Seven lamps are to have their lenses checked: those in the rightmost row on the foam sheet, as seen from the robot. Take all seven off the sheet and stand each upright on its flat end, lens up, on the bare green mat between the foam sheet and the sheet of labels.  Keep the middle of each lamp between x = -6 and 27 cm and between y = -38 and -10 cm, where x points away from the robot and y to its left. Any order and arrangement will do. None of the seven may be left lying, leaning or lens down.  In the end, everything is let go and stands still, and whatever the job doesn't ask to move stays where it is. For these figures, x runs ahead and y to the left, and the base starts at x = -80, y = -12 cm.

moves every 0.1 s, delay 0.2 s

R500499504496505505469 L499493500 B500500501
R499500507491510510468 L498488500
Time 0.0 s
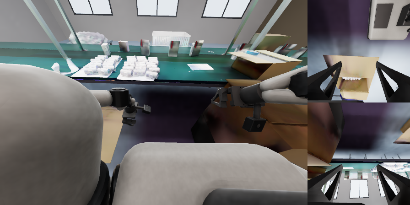C547 R573565314496583555400497498082e617560231 L468614322499600503499503400090e414526267

R500501511489513512483 L497480500
R500502512489513511500 L497476500
R500500514489512511500 L496472500e504472489
R500500516489512511500 L496470501e506470488
R500500517489512511500 L493469505
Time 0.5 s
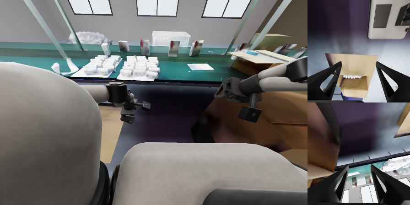C547 R574564320490589544404479520057e618557234 L469605321500600502498502400089e414521264

R499499516489512511500 L493469504
R500498516489512511500 L494470501
R500498516489512511500 L497470500
R500498517490512511500 L497470500e507478484
R499497517490512511500 L496470499e508477483
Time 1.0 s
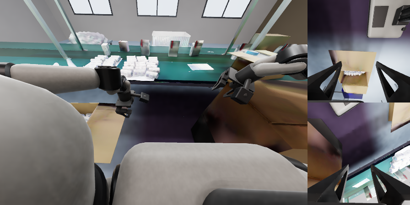C547 R575563329478593529419466548057e620552242 L467589322499600503499503400089e416510257

R499497516490513512500 L494470503
R498497516490513512500 L496472502
R498497515491512512500 L495475502
R498497515491512511500 L495476501
R498496513490512512500 L496478501e506488488
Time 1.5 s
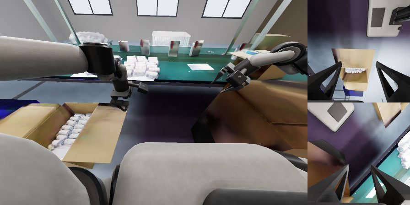C547 R575562337464591518441462571057e621548247 L466576322499600503498503400089e418503251

R497497512490512512500 L495480501e507488488
R498497512491513511500 L497482501
R498498510491512510500 L499484501
R499498507495508507500 L499490501
R499499506495507507500 L498491501
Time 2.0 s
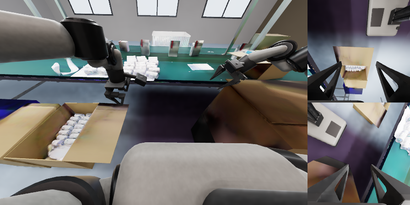C547 R575561341451586513463466587057e621546250 L465568322498600503499503400089e420499247

R498499506494509508500 L498492500
R499499506494509508500 L498491501e505493494
R498499505494508508500 L497492501e506493494
R499500505493509508500e503495502 L498493501
R499501505493509507500 L500493502
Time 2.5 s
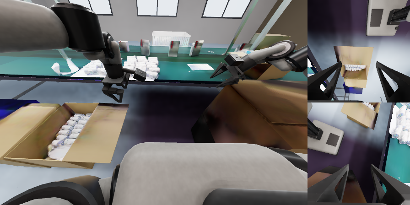C547 R575561344441580511482473595057e621545251 L464564322498600503499503400089e421498245

R497493503494510509500 L499495501
R498490505494512511500 L499495500
R499498503495508507500 L500496501
R500500502499503502500 L499497501
L499498501
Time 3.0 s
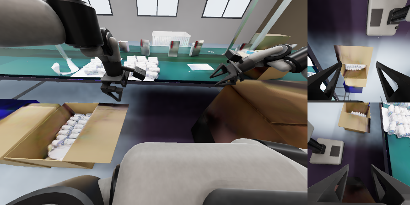C547 R574560345432573512499483598057e621545251 L464562322498600503499503400089e422497245

hold
hold
hold
hold
hold
hold
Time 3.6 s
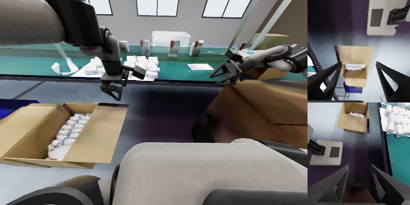C547 R575560346432573513499482598057e621545252 L464562322498600503499503400089e421497245

B504503500
B509505500
B513507500
B516508499
B517509499
B517509499
B517509500
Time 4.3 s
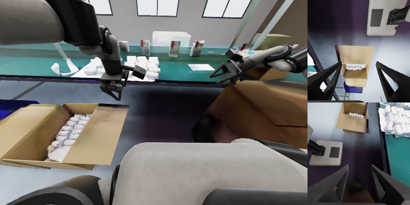C547 R574557349432572513500482598057e620542254 L463559326498600503499503400089e421494248

B517509500
B517509499
B516509499
B516509499
B516509499
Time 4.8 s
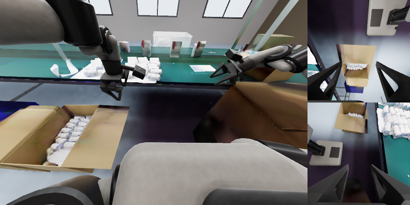C547 R577557349432572513500482598057e624543255 L467559326498600503499503400089e424494248

B517509500
B517509500
B517509499
B517509499
B517509499
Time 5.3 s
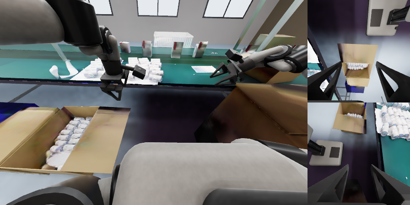C547 R575556349432572514501482598057e620541254 L464557327499600503498503400089e421493250

B517509499
B517509499
B517509500
B516509500
B516509499
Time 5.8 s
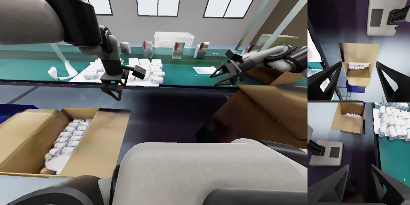C546 R573560350432572513501482598057e619545255 L463562327499600503498503400089e420497250

B516509499
B517509499
B517509499
B517509499
B517509499
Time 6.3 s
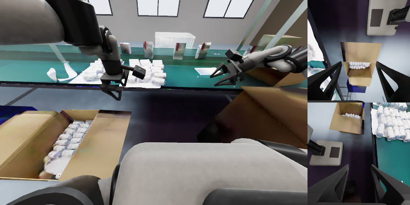C546 R572560350432572513499482598057e620545255 L462562326498600503500503400089e420497248

B517509499
B517509499
B517509499
B517509499
B517509500
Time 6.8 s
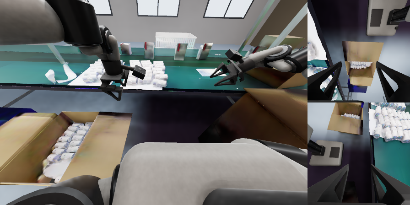C546 R575560348432572513500482598057e621546253 L464562324498600503499503400089e422497247

B516509500
B516509499
B516509499
B517509499
B517509499
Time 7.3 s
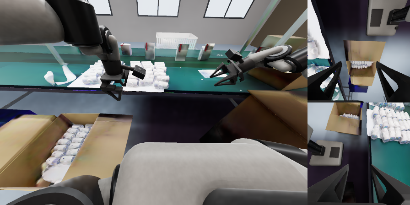C546 R576559348432572513500482598057e623544254 L465561325498600503499503400089e423496247

B517509499
B517509499
B517509499
B517509499
B517509499
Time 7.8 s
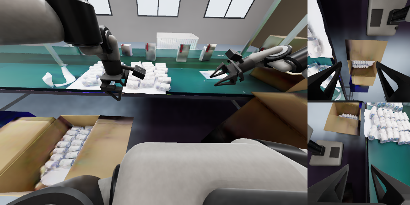C546 R576566348432572513500482598057e622551253 L465568325499600503499503400089e422503247

B517509499
B516509499
B516509499
B516509499
B517509499
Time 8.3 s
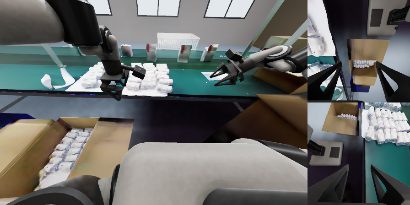C546 R576561347432572513500482598057e622546253 L465563324499600503499503400089e423498247

B517509499
B517509499
B517509500
B517509500
B517509499
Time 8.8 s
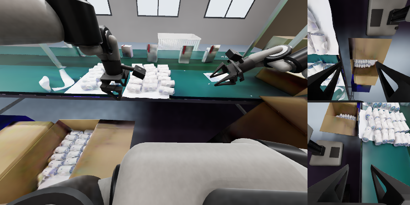C546 R573559348432572513500482598057e620544253 L462561324498600503499503400089e420496247

B517509499
B517509499
B516509499
B516509499
B516509499
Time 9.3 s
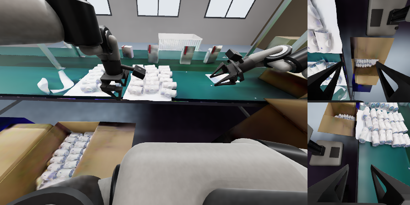C547 R574560346432572513500482598057e621545252 L463562323498600503499503400089e421497245

B517509499
B517509499
B517509499
B517509499
B517509499
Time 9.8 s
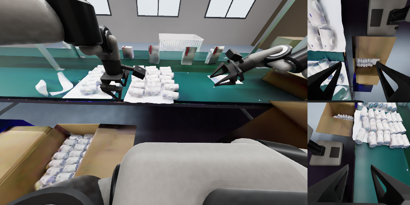C546 R576557347432572513500482598057e623542252 L466559324499600503499503400089e423494246

B517509499
B517509499
B517509499
B516509500
B516509499
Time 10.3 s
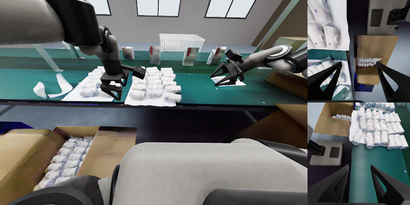C546 R576559347432572513500482598057e623544253 L465561324498600503499503400089e423496246

B516509499
B517509499
B517509499
B517510499
B517510499
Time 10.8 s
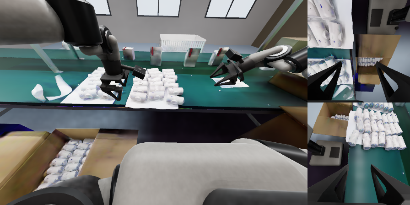C546 R573559344432572513499482598057e620545250 L463561320498600503500503400089e421496242

B517509499
B517509499
B517509499
B516509500
B516509500
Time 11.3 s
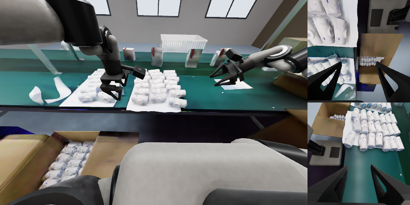C546 R575559349432572512498482598057e623544255 L465561324498600503500503400089e423496246

B516509499
B517509499
B517509499
B517509499
B517509499
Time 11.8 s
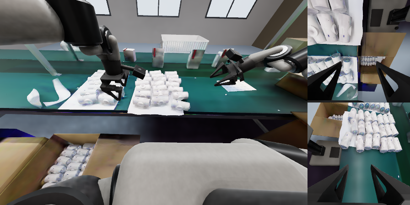C547 R575561347432572513501482598057e621546252 L464563325499600503498503400089e421498247

B517509499
B517509499
B517509499
B517509499
B516509499
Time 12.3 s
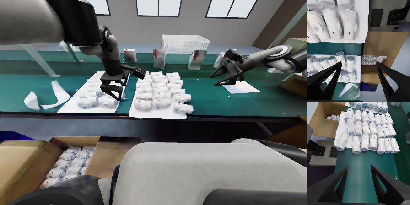C546 R575559344432572513499482598057e622544250 L464561320498600503500503400089e422496242

B516509499
B516509499
B517509499
B517509499
B517509500
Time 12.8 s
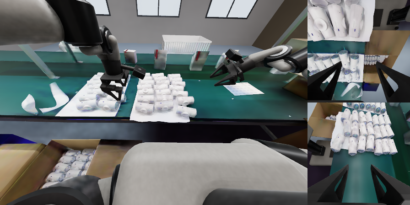C547 R578560346432572514501482598057e623545251 L467562324499600503498503400089e423497247

B517509499
B517509499
B517509499
B517509499
B517509499
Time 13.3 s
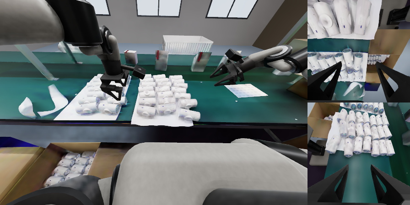C546 R577561348432572513501482598057e623546253 L467563326499600503498503400089e424498248

B516509499
B516509499
B516509499
B517509499
B517509499
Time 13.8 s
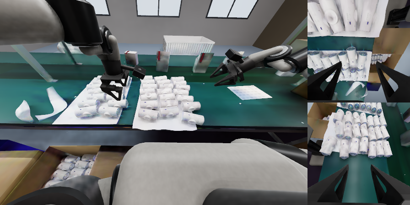C547 R576560349432572513501482598057e622545254 L466562327499600503498503400089e423497249

B517509500
B517509500
B517509499
B517509499
B517509499
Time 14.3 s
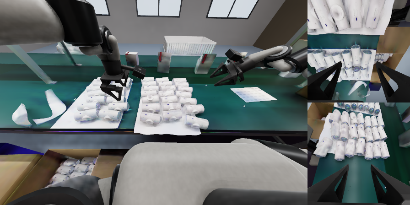C546 R576558347432572513500482598057e622543252 L465559323499600503499503400089e423494246

B517509499
B516509499
B516509499
B516509499
B517509499
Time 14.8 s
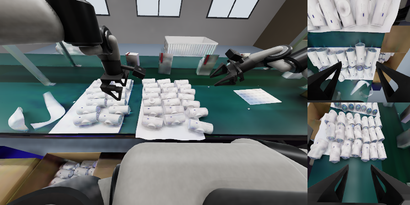C547 R575561348432572512499482598057e622547254 L465563324498600503500503400089e423498246

B517509499
B513507500
B508505500
hold
hold
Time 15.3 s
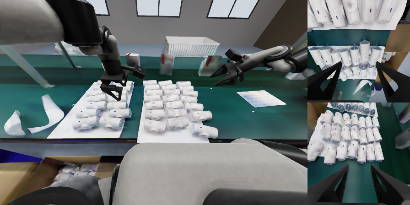C546 R575560346432572514501482598057e621544251 L465561324499600503498503400089e421497247

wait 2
R499505509499499499500
R498510519499498498500
R497513529499498498500
R495512532499498498500
R496510523
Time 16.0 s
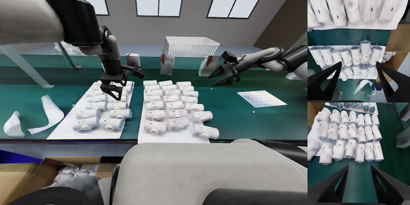C546 R575564354433574511500485599057e620539258 L465561324499600503498503400089e421497247

R496510523500499497500
R497514529499499498500
R498513520e490481522
R495512517499498498500e488482521
R495509523500497498500
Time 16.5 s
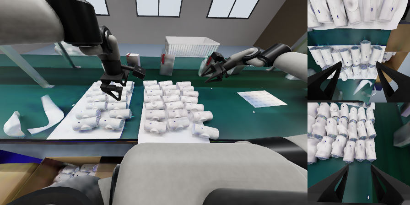C546 R574570365435576509498487599057e615531270 L465561324499600503498503400089e421497247

R496506529501498497500
R495510523499498497500
R497513512498498498500
R499512509
R498508510499498499500e487492515
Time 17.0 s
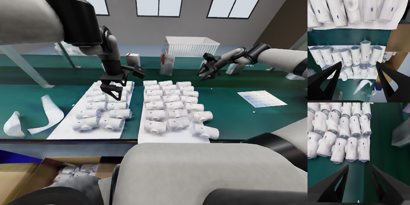C546 R573573375438578507495487599057e608525281 L465561324499600503498503400089e421497247

R500507509498499498500e485490516
R497503508499498497500
R496496509501498498500
R498500506
R498503504499498499500
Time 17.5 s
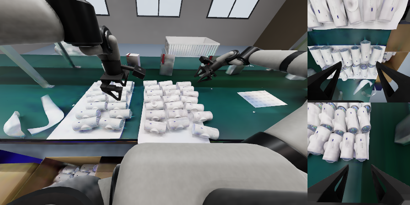C546 R573576380440580505495489599057e603524287 L465561324499600503498503400089e421497247

R499504502e492496507
R499503502499498499500e491494508
R499503503499498498500
R497497505
R498498502
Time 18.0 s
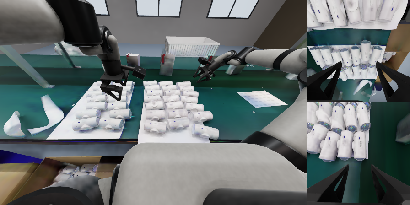C546 R573579382441581503493492599057e600523290 L465561324499600503498503400089e421497247

hold
hold
hold
hold
hold
hold
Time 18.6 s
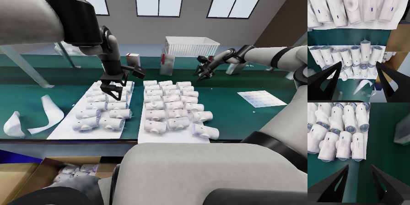C546 R573578382441581503492491599057e599523292 L465561324499600503498503400089e421497247

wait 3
R488505498500500500495
R476510496499501500495
R473513496
R480511500
R488508503
R494510502
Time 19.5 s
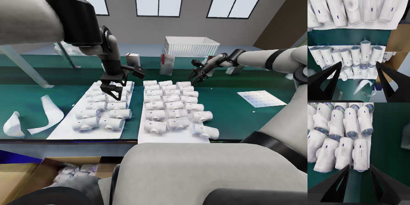C546 R562583381440580501492492599053e598523292 L465561324499600503498503400089e421497247

R499511501
R500511501
R501511501
R501509501
R502507503
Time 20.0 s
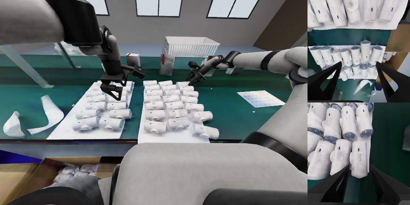C546 R561587381440580501492493599053e597524293 L465561324499600503498503400089e421497247

R502506503
R502503505
R501500506
R501502503
R500506500
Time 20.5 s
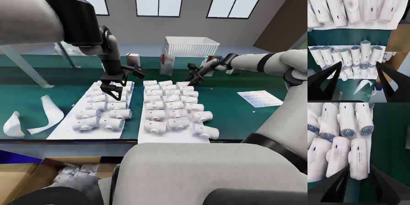C546 R561589383441581502492492599053e597525294 L465561324499600503498503400089e421497247

R501509499
R501510500
R500507501
R501504502
R502502502501501499460
